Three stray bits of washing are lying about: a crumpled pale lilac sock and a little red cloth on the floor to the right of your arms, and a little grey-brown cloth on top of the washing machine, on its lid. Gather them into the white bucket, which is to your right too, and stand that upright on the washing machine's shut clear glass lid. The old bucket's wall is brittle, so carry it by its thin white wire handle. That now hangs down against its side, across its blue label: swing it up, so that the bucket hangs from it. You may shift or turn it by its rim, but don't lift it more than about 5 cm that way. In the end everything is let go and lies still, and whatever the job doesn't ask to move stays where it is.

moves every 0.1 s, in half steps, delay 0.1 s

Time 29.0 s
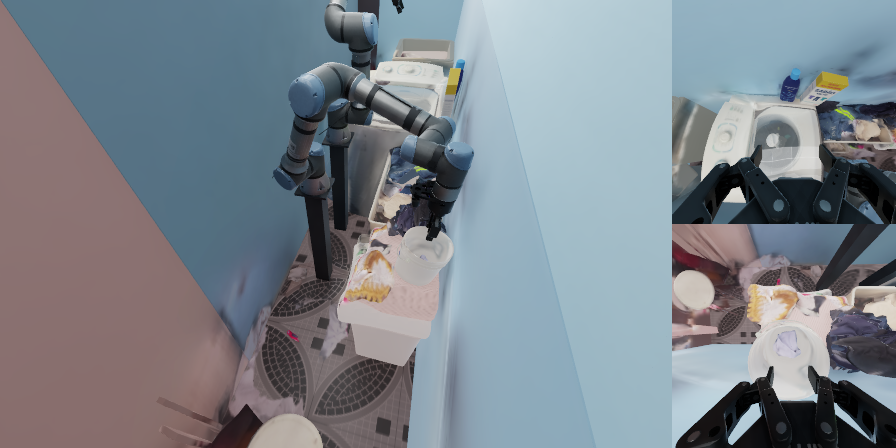C546 R570693425493600499526503596058 L584598728545588486472499404088

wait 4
R486498490500504500500
R450502461504512497500
R392506423507526495500
R323510382513542490500
R252514352516558488500
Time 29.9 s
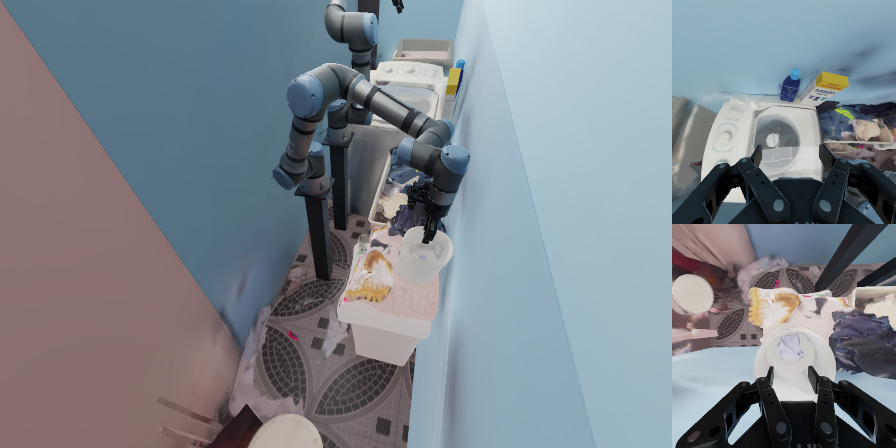C546 R565693421493600500531502595058 L584598728545588486472499404088

R289512379514548488500
R245514373514556486500
R310510412510542488500
R260510407512552484500
R220510411512558482500
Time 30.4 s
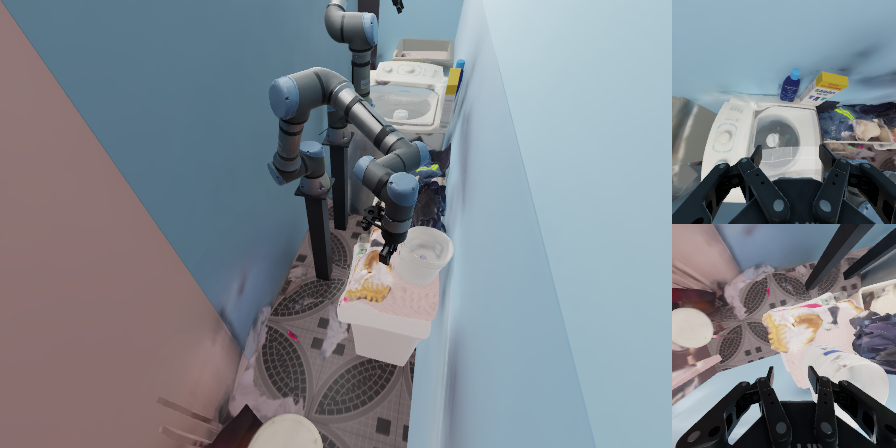C546 R531695402501600509554492584058 L584598728545588486472499404088

R268508430510548484500
R243510438510552482500
R245508454508552483500
R299506468506542487500
R313504476504538487500
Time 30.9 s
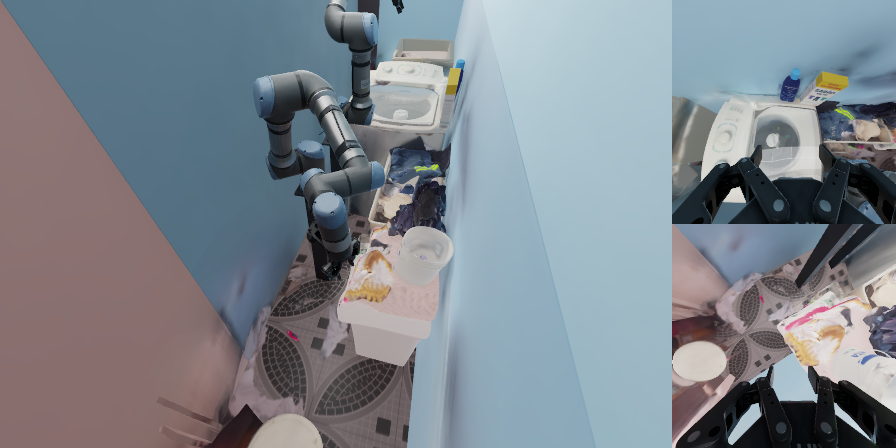C546 R494696391512598513573483566058 L584598728545588486472499404088

R355504487503530490500
R398504492501520494500
R437502495501512496500
R465502499502506498500
R484502500
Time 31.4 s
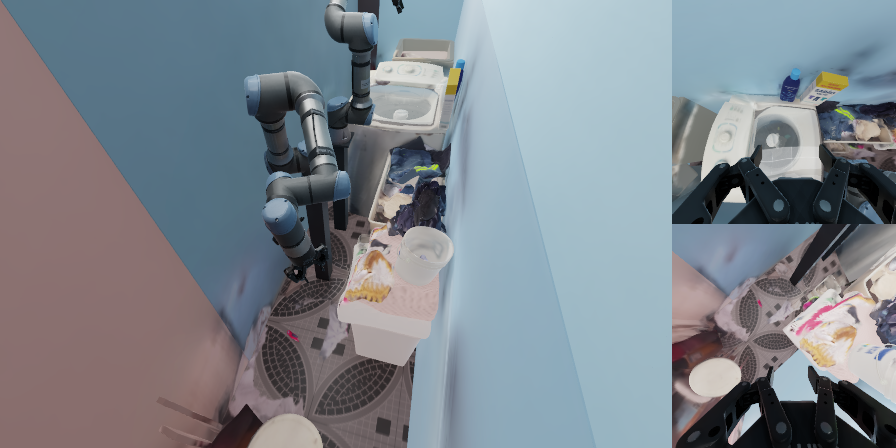C546 R474697389518598512581478554058 L584598728545588486472499404088

R492500499
hold
hold
hold
hold
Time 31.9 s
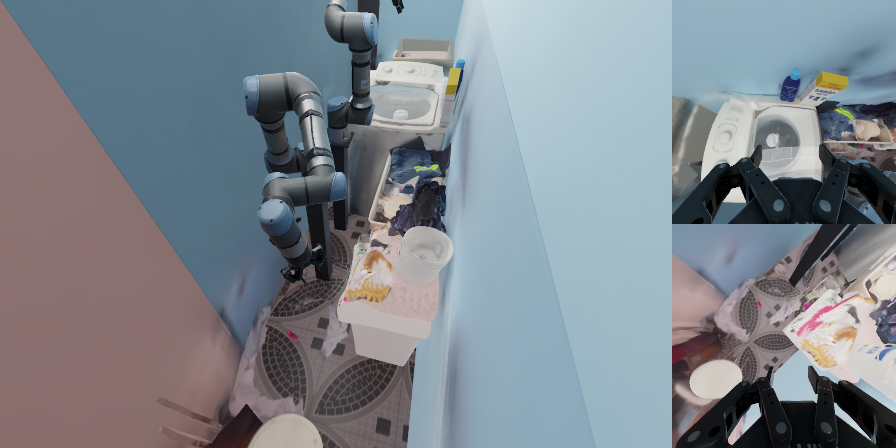C546 R472697389519597512582477553058 L584598728545588486472499404088

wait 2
R499508496
R495532482498498500500
R489570463496494501500
R477618441496492503500
R466670420494486503500
R452724406495484505500
R461686423496486503500
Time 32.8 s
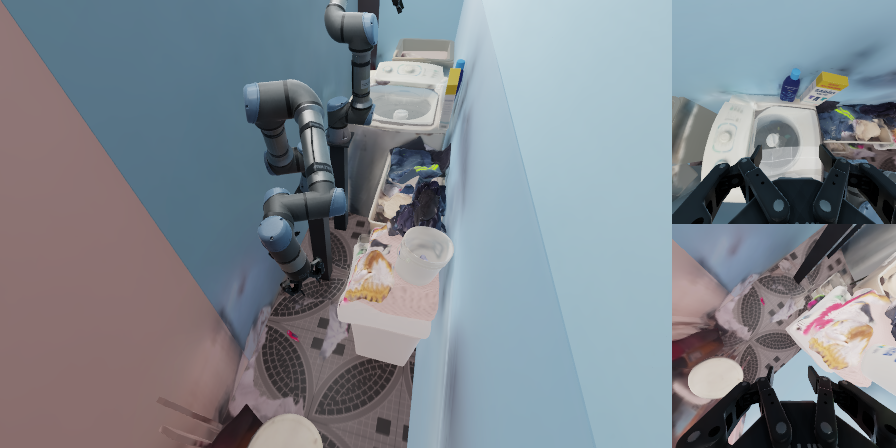C546 R470710382518598511580479556058 L584598728545588486472499404088

R448726423495482505500
R437768428495480505500
R448722445495484505500
R434772451495480505500
R449706469496486503500
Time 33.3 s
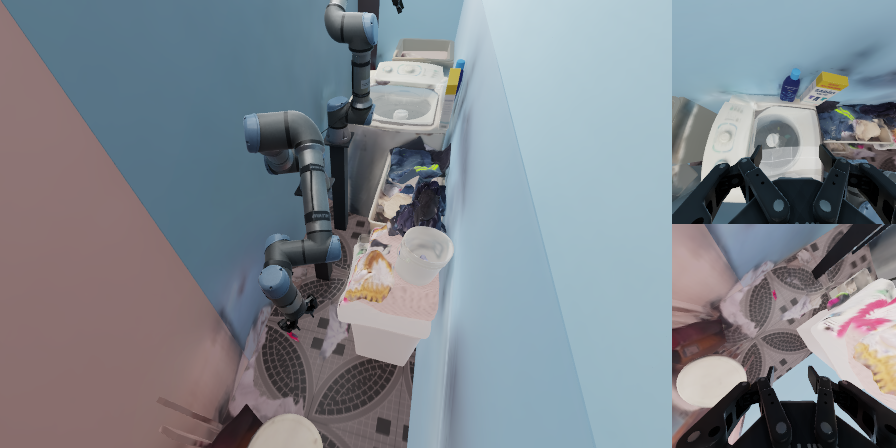C546 R463744370515598510575482564058 L584598728545588486472499404088

R434762479497482505500
R448702489496486503500
R430766502497480505500
R444708506497484505500
R427772527497480505500
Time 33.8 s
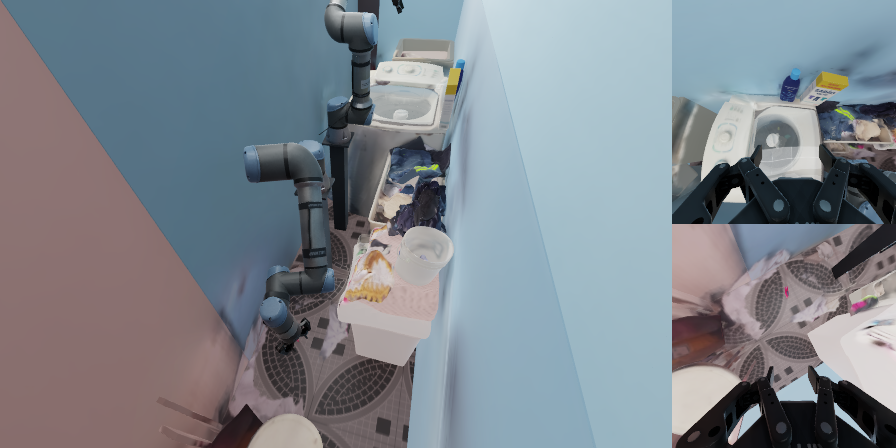C546 R454779367512599510569484571058 L584598728545588486472499404088

R443712526497484505500
R427772555497480505500
R444710548499486504500
R429766581499480504500
R445706567499486504500
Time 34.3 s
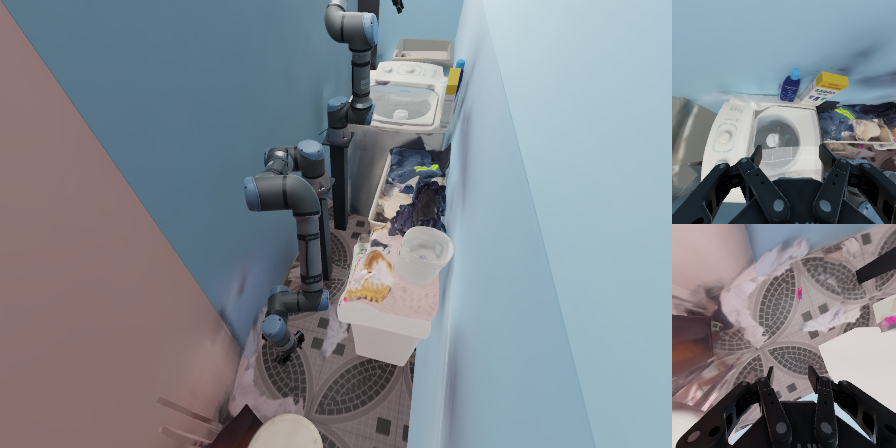C546 R444815372509599509563487577058 L584598728545588486472499404088

R432756603499480504500
R448696584499486504500
R437740622499482504500
R451684598499486504500
R443720638499482504500
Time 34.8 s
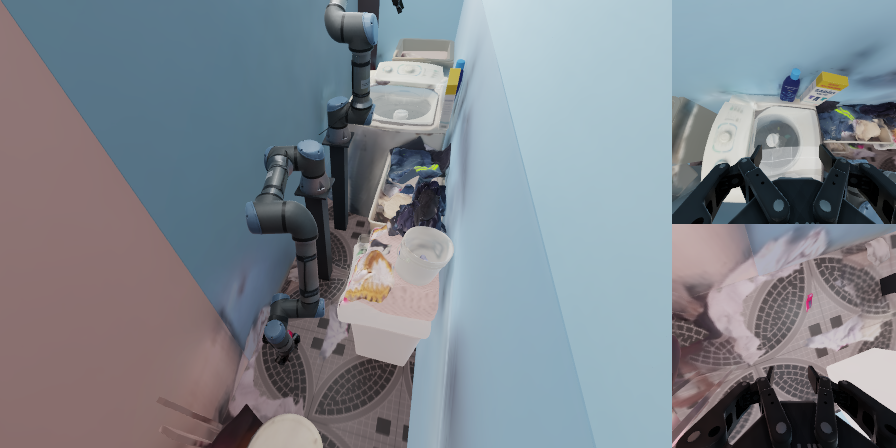C546 R436849385506599509556489582058 L584598728545588486472499404088

R457668609499486504500
R450698645499482504500
R448712675499480504500
R458672645499484504500
R459676666499484504500
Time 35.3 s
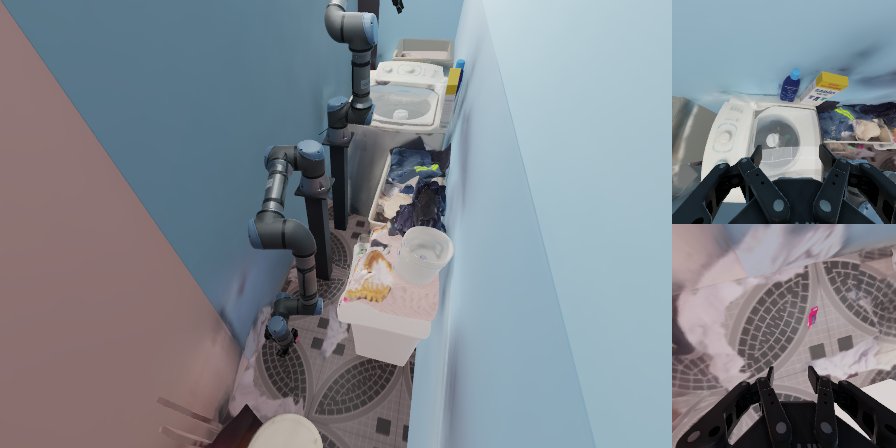C546 R428879405504600509549490587058 L584598728545588486472499404088

R464664671501484504500
R466654673501484504500
R472632658501486504500
R480600624500490502500
R486564583500494502500
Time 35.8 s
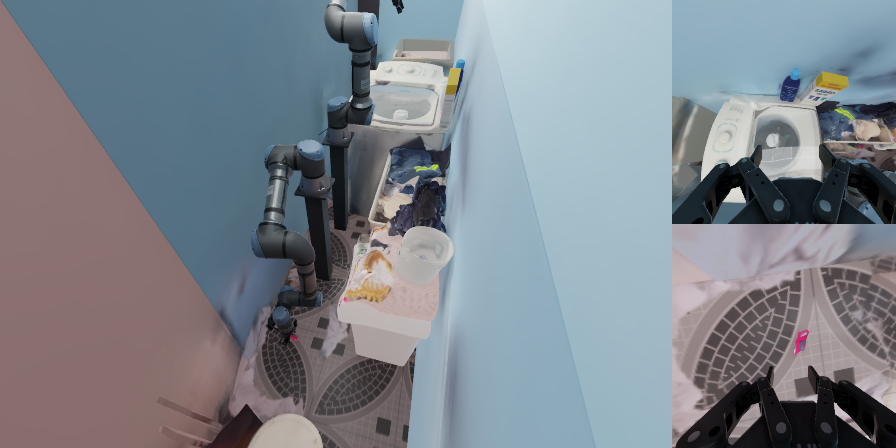C546 R423903429501600509541491591058 L584598728545588486472499404088

R493536550
R496518525
R498508512
R499504506
hold
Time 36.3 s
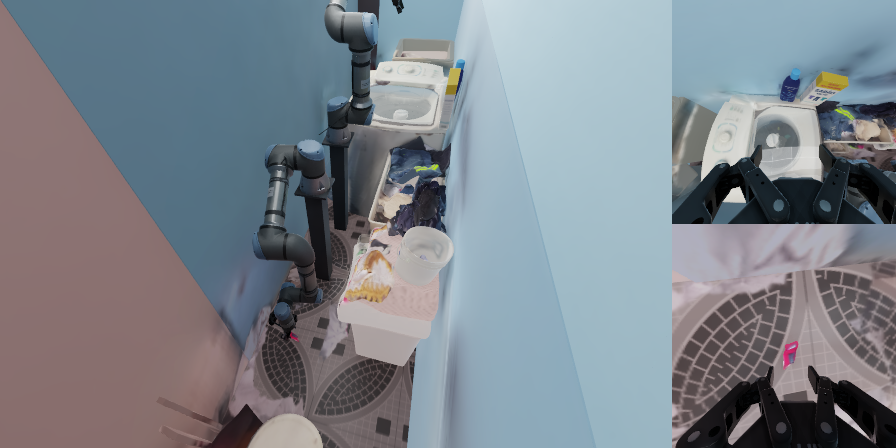C546 R422909437500600509540491591058 L584598728545588486472499404088

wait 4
R500522498
R500572500
R499618504
R499628508
R499602508
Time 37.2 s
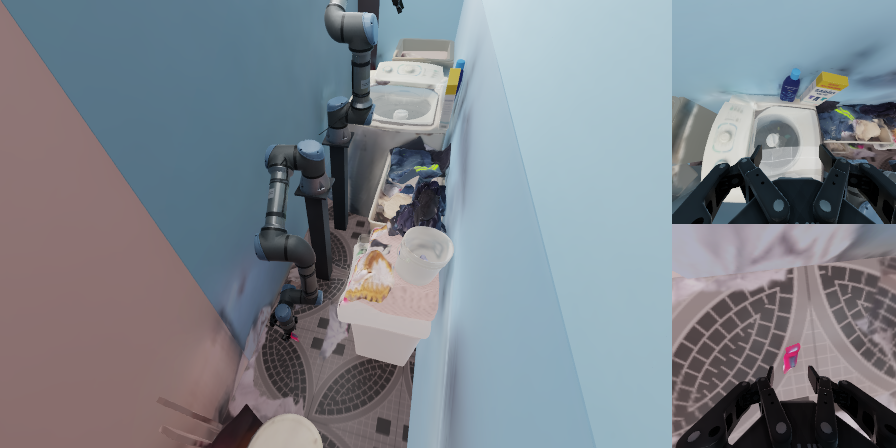C546 R421916438500600509540492591058 L584598728545588486472499404088

R501566506
R501536504
R500516502
R500508500
hold
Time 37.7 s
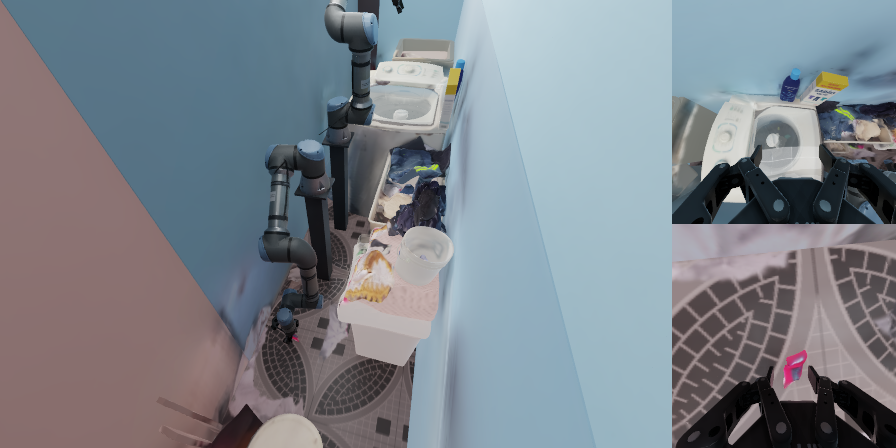C546 R421926439500600509540492591058 L584598728545588486472499404088

hold
hold
hold
hold
R500498500500500500460
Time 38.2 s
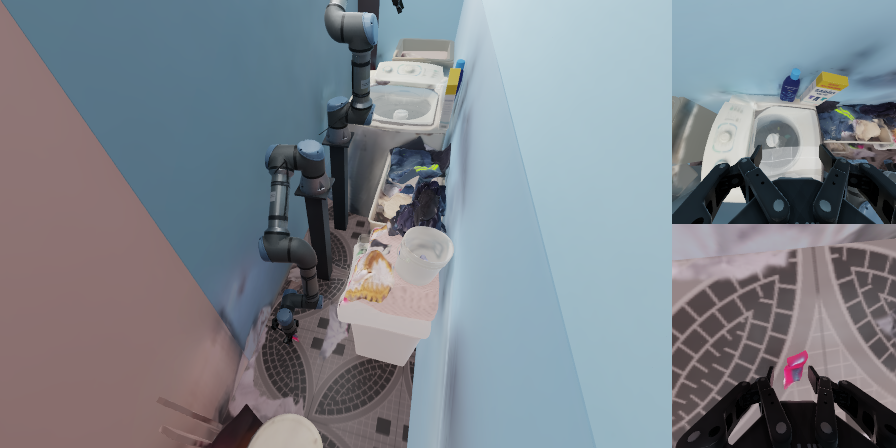C546 R421927438500600509540492591058 L584598728545588486472499404088

R500498500500500500460
R500498500500500500460
hold
R499496496500500500460
R499496496500500500469
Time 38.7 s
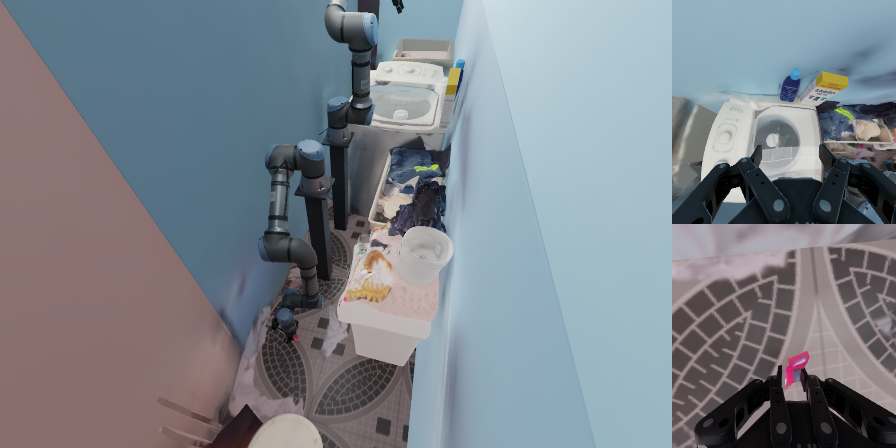C546 R421927439500600509540491591029 L584598728545588486472499404088

R499498496500500500473
R500498498500500500474
R500500500500500500474
R500500500500500500474
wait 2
R500488502
R500476502
R500464502
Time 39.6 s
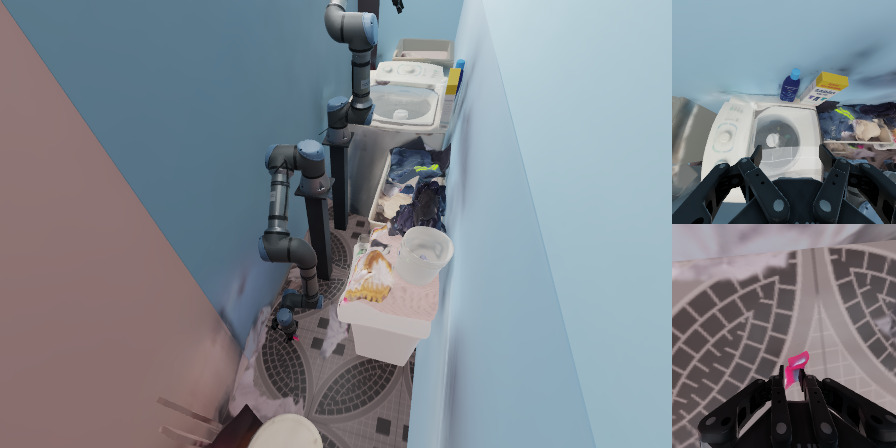C546 R421926439500600509540491591026 L584598728545588486472499404088

R500456500
R500452500
R500452498
R500454498
R500466498
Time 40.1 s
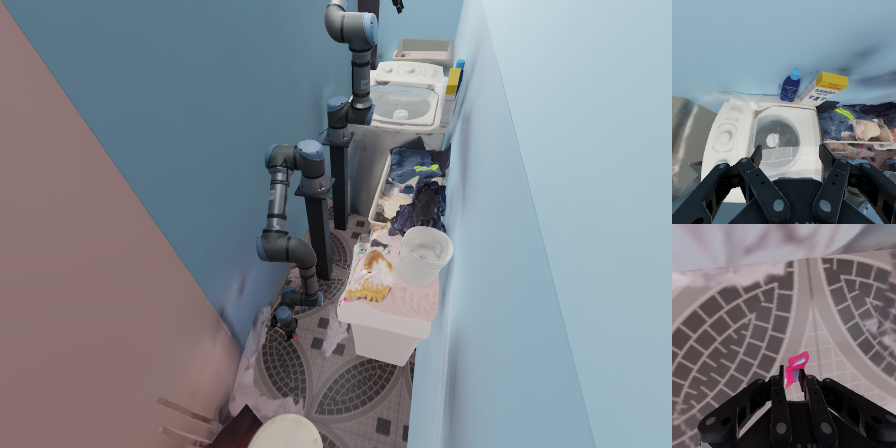C546 R421920439500600509540491591026 L584598728545588486472499404088

R500478498
R500488500
R500494500
hold
hold
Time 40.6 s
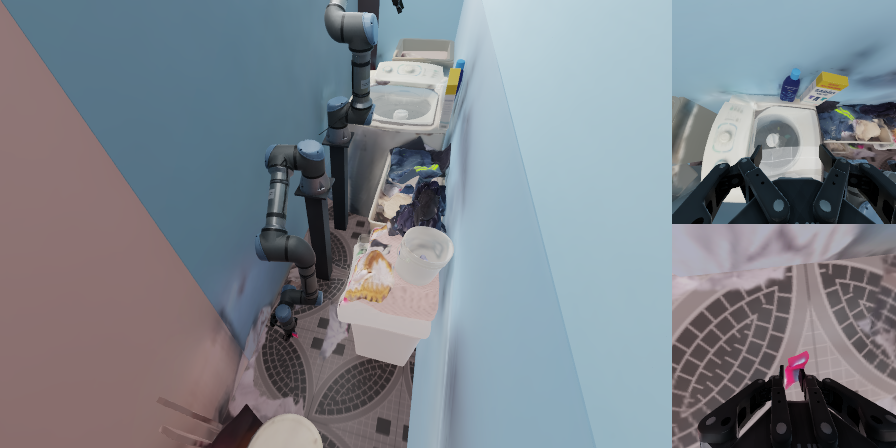C546 R421917439500600509540491591026 L584598728545588486472499404088

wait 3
R500494488
R502474459
R506442414500496500490
R512400359
R521350307500492500490
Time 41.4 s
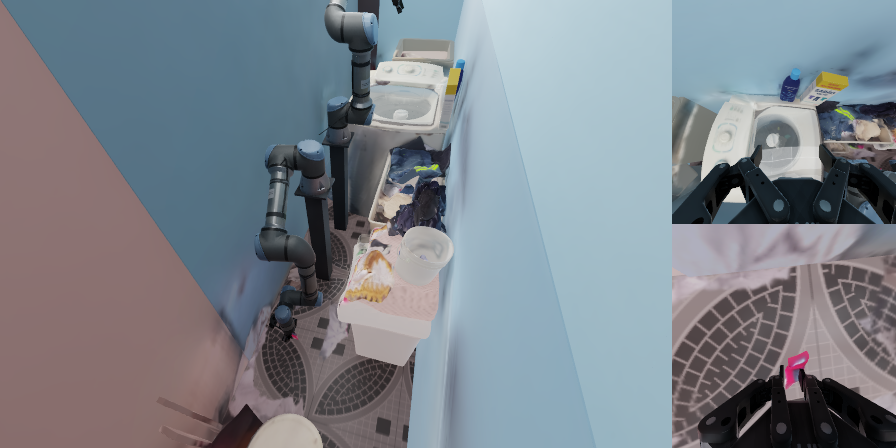C546 R421914434500600509539492592026 L584598728545588486472499404088

R519370336500494500490
R526328304500492500490
R535280281500490500490
R531314322500492500490
R543258294502490500490
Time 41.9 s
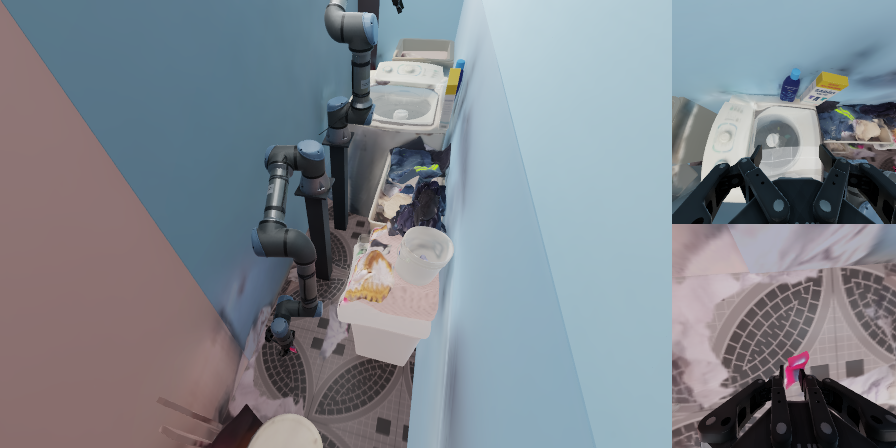C546 R425890406500600509536492593026 L584598728545588486472499404088

R535314349502494500490
R548252327502492500490
R538304371500494500490
R555232347500492500490
R544288387500494500490
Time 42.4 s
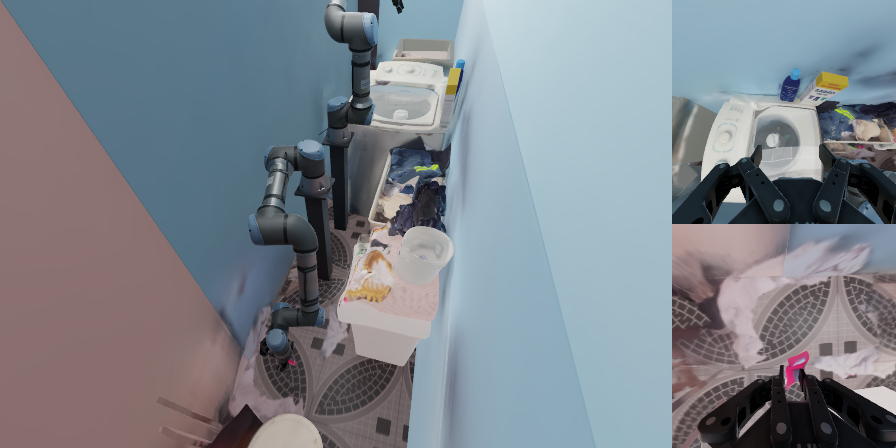C546 R430858380499600509532491594026 L584598728545588486472499404088

R560214372500490500490
R547274406500492500490
R562200400502490500490
R548266428500492500490
R565194430502492500490
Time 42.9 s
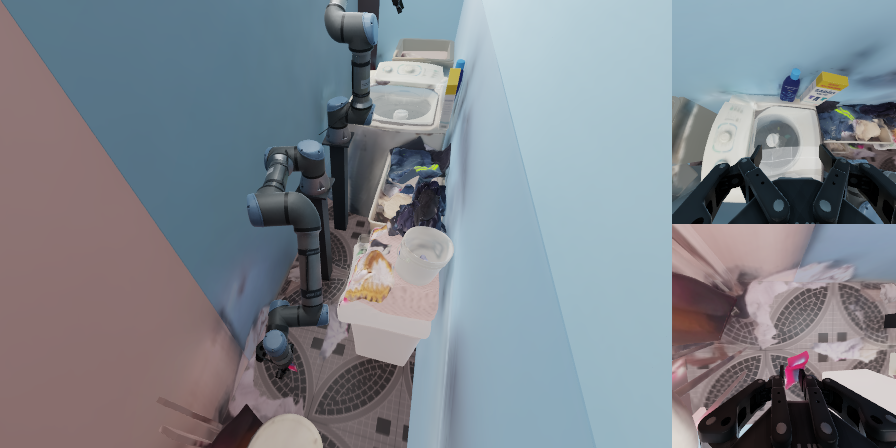C546 R438820362499600509528491596026 L584598728545588486472499404088

R550262452500494500490
R563196463502492500490
R549264477500494500490
R559206491500492500490
R546274499500492500490
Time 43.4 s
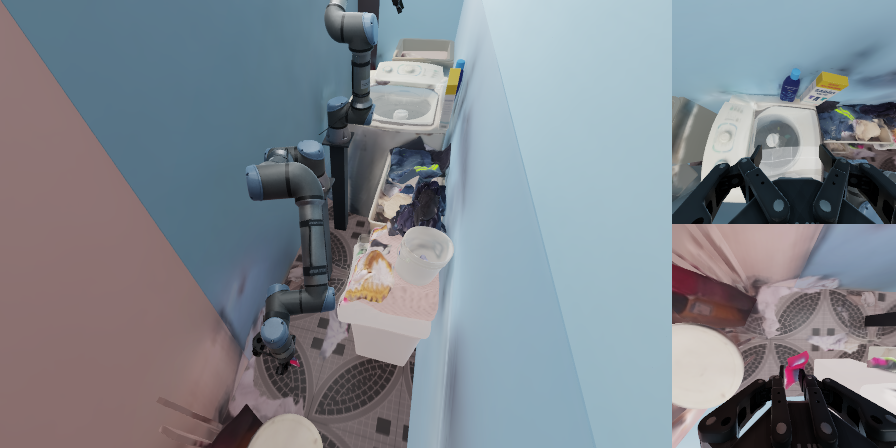C546 R446780354499600510524491597026 L584598728545588486472499404088

R555224516500492500490
R541290516502494500490
R546248536502492500490
R548226554502492500490
R539276547500492500490
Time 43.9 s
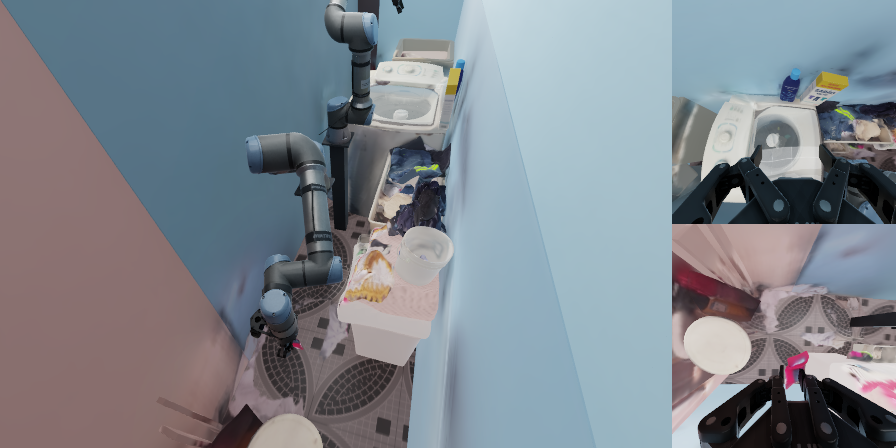C546 R453743356498600510521491597026 L584598728545588486472499404088

R539268559500492500490
R534288566500494500490
R528310569500494500490
R523348559
R516398542
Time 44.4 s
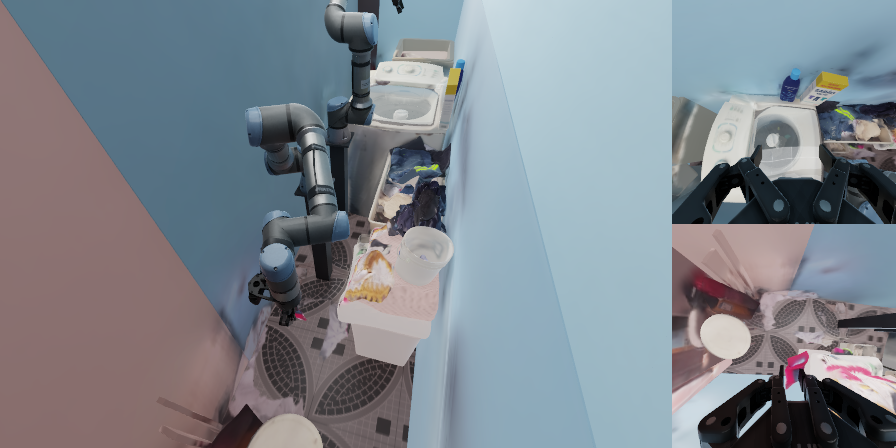C546 R458709364498600510517491598026 L584598728545588486472499404088

R510440527
R506470513
R503486508
R503494504
hold
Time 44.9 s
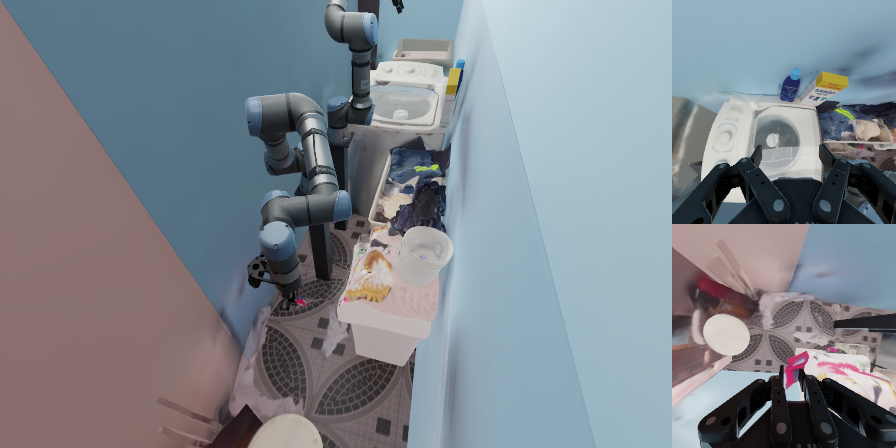C546 R460699368498600509516491598026 L584598728545588486472499404088

hold
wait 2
R516500502
R568492506
R640482518499502504490
R724468540497504507490
